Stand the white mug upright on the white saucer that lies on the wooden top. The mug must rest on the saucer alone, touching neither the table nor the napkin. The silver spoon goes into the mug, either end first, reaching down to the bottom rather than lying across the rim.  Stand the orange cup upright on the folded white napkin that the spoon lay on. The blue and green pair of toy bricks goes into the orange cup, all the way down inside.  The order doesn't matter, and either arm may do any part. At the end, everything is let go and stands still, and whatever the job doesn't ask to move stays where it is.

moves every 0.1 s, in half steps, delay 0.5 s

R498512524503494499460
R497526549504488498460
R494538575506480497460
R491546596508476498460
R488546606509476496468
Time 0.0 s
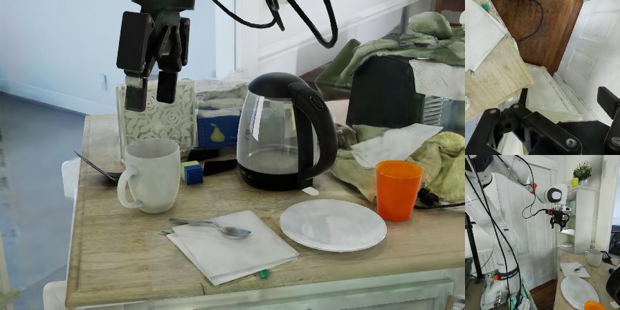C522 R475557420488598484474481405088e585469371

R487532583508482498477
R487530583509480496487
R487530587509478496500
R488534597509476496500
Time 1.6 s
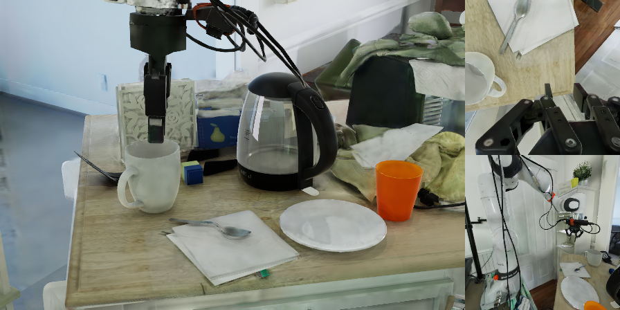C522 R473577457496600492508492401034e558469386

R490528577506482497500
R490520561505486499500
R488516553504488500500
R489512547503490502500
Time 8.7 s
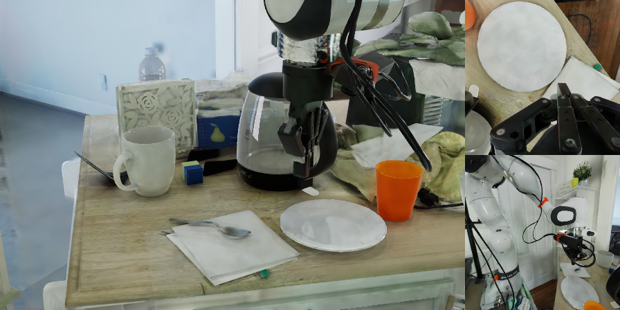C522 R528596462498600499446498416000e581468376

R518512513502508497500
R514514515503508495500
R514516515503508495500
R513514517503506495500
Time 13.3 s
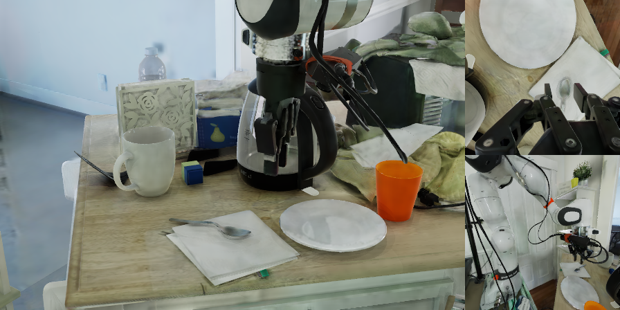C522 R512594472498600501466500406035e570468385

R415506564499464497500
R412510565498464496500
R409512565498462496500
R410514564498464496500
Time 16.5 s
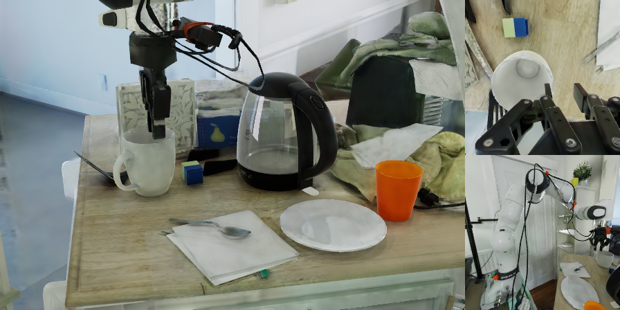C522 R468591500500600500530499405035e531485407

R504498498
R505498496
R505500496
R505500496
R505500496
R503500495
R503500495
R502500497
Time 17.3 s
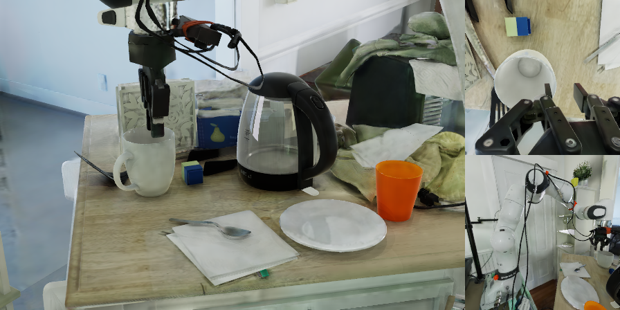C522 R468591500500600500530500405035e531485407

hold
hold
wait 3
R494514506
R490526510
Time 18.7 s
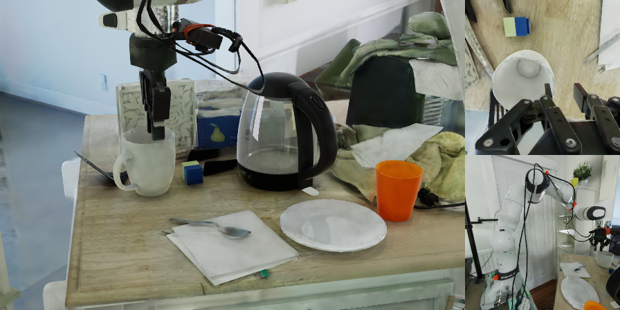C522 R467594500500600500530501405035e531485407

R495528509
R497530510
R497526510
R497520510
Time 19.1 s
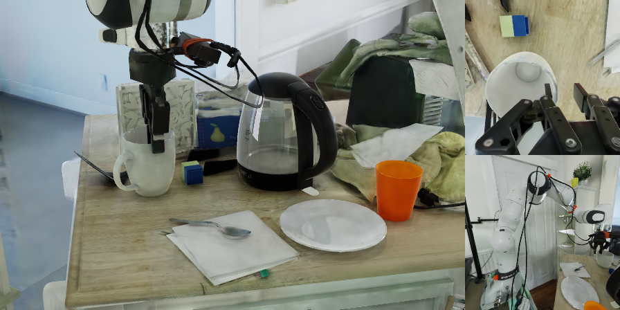C522 R467599500500600501530500405035e529487408

R495516509
R495512509
R495510509
R495506509
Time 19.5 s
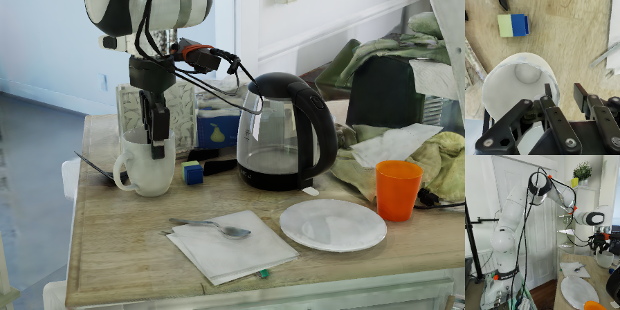C522 R467601500500600501530501405035e528488409

R495502509
R493498508
R495498504
R496498502
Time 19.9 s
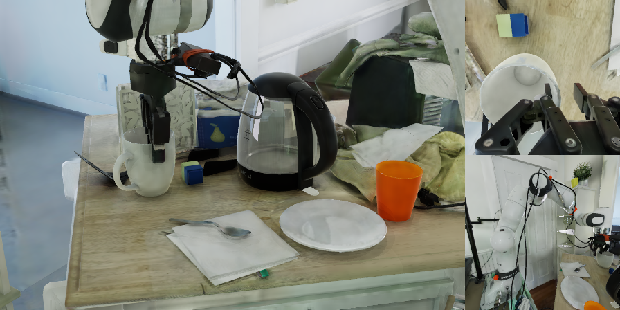C522 R467603500500600500530500405035e528488409

hold
hold
R504500498
R505500496
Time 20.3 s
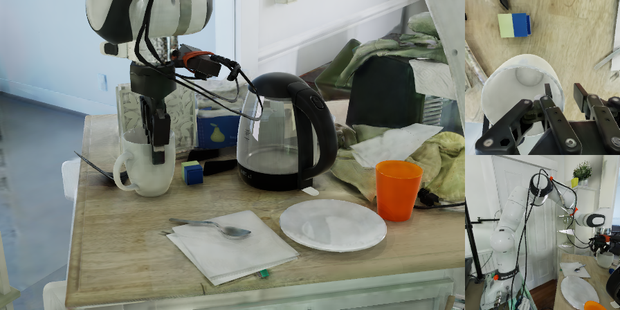C522 R467603501499600501530501405035e528489410

R503498495
R503498495
R503498495
R502498497
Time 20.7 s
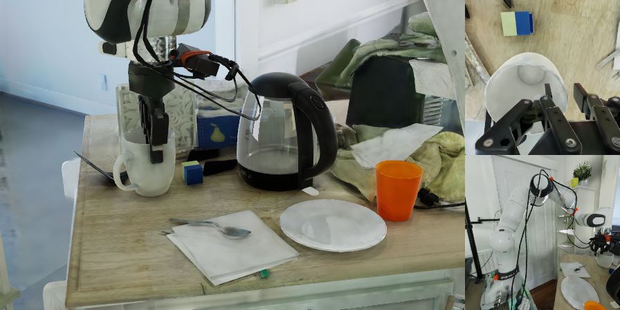C522 R466604502500600500530501405035e527489410

R502498497
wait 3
R500498500498500499466
R500498500498500499466
R500498500500500500468
R499500502501500498478
R502502501501500498487
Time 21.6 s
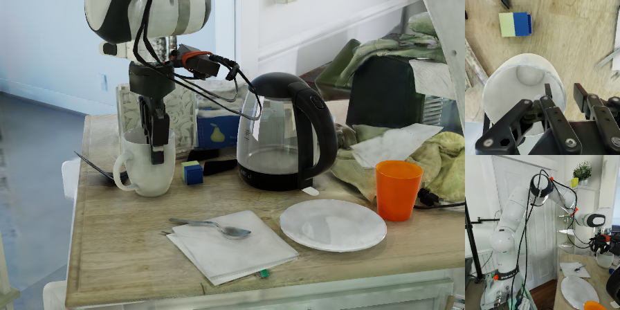C522 R467604501500600500530500405033e527489410

R503502499501500498494
R503496499501502498494
R503488499501506498494
R506466497501514498494
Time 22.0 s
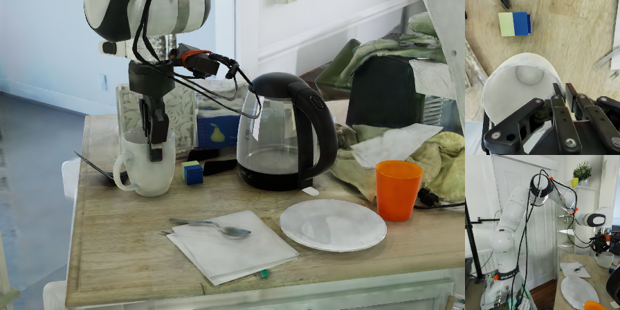C522 R466603501500600500531500405006e527489410

R508446493501522498494
R533428475501534498494
R553412459503544499494
R573422441503546499494
R587438425503544499494
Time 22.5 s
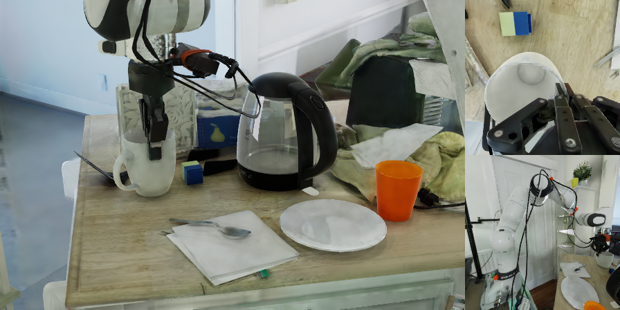C522 R466603501500600499529499404006e528489410

R593456415503542499494
R570470430504530500494
R567478435506528501494
R567484439508530502494
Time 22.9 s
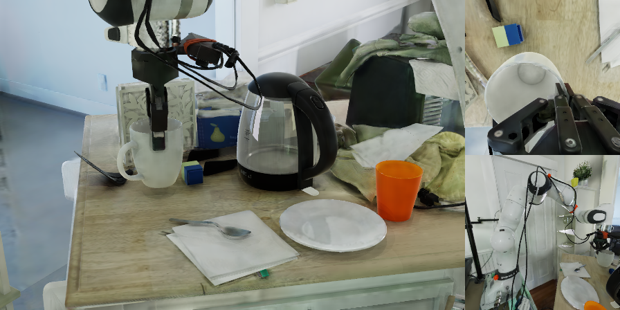C522 R471595499500600498511498401006e532485407

R575486437510532503494
R565486447509526505494
R568486447509528505494
R570488446509530505494
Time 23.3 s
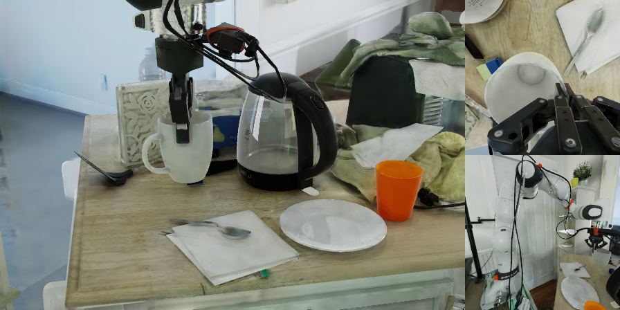C522 R482591490502600496494496400006e541477400

R579490444509534505494
R563490451509526505494
R566492453508526507494
R572494456509530508494
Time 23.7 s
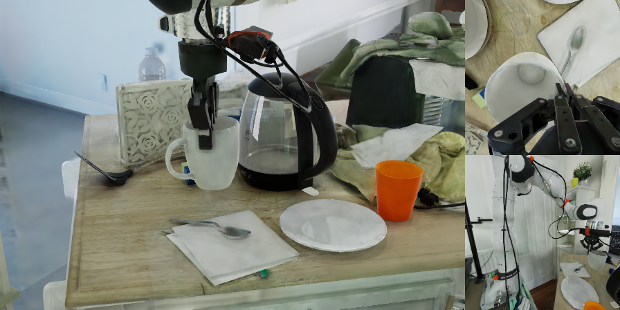C522 R492591483503600496480497402006e550473395

R582498457510534506494
R568496465510528506494
R569498464509526508494
R569500464509528508494
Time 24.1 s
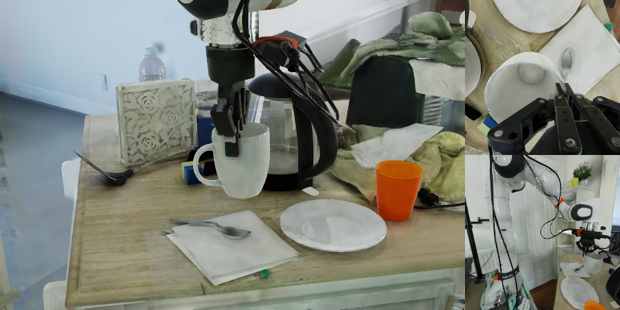C522 R503592476504600496467497406006e559470391

R577504463509532508494
R564502470509526508494
R555504472509524508494
R543506477509520508494
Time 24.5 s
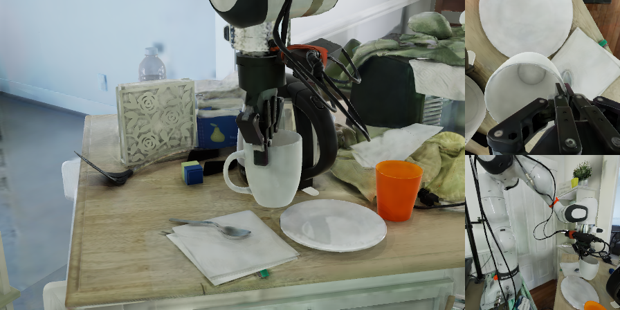C522 R515594470504600496452498412006e569468385

R537508480510518506494
R532506484509516505494
R526504487509514505494
R519502490509512505494
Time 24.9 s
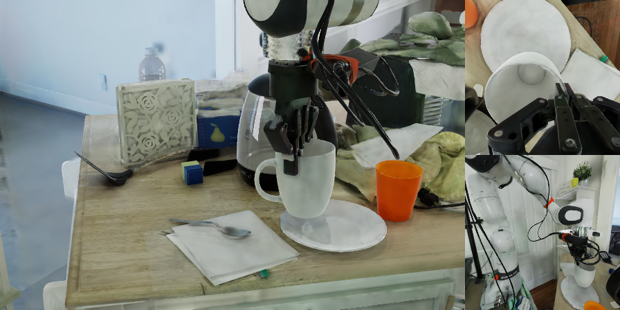C522 R525596466503600496442499419006e575468382

R511502497510508506494
R504506500510504506494
R499508502510504506494
R499510502509502505494
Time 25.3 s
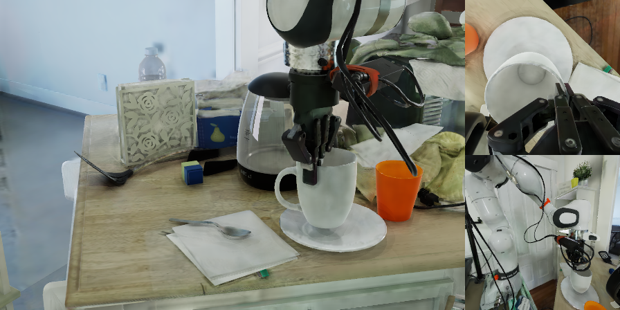C522 R531598463503600496435499424006e579468379

R498510503509502505494
R497506505507502504494
R498502508507502504494
R496500507507502504494
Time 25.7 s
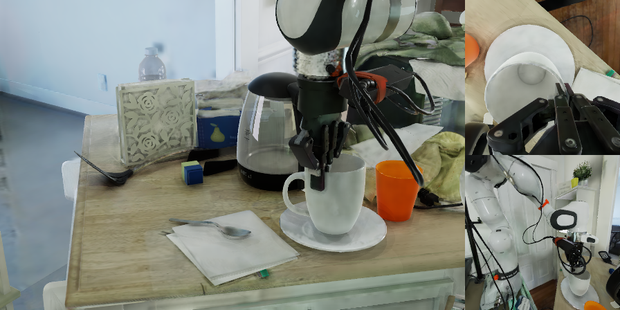C522 R533600462502600496434499425006e579468378

R495498509507502504494
R495498509507502504494
R495498504505500503494
R497498501
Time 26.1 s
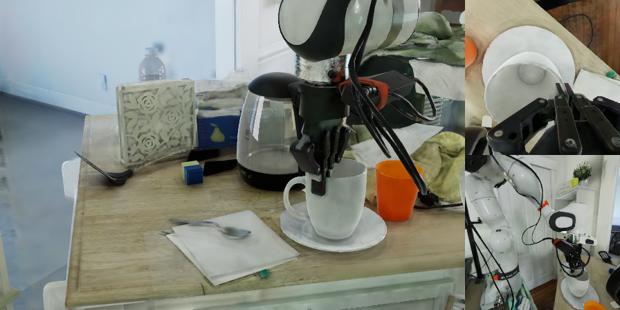C522 R533602462502600496433499426006e580468378

R495498497
R495496497
R495494497
R498496496
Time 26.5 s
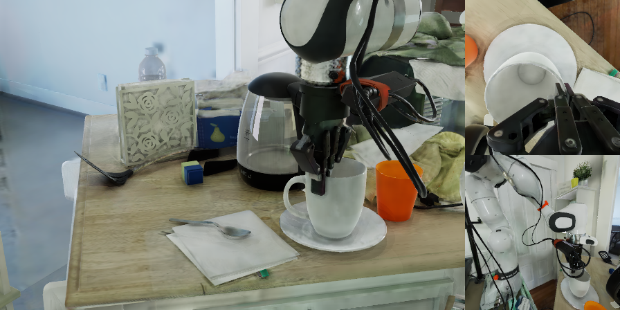C522 R533602463501600498433499426006e580468378

R499496497
hold
hold
hold
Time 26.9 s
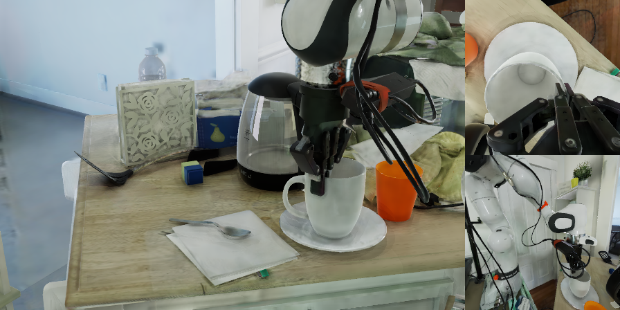C522 R533602463501600499433500426006e580468378

hold
hold
R502500501501500498524
R502500501501500498524
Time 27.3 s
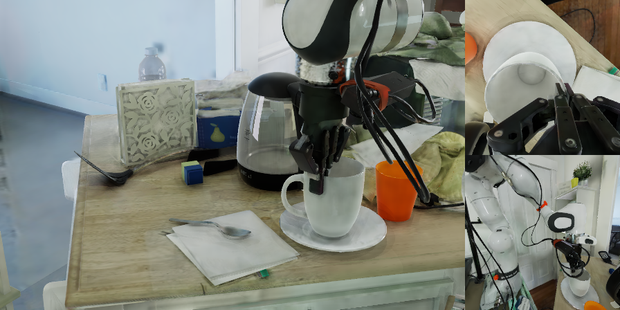C522 R532601463500600500433500426006e581468378

R502500501500502500523
R501502498500502500515
R504476498495498493506
R505450496490494485500
R493410500483490477500
